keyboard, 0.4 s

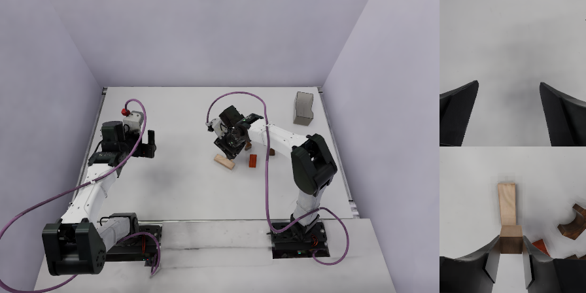R 67 855 480, -30 93 19, 56 1 83, 30. L -273 786 477, 19 61 77, 98 -5 -20, 91. Camera 940, 2 86 52, 100 -3 0

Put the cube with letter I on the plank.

R> a23 f16 q1 x30
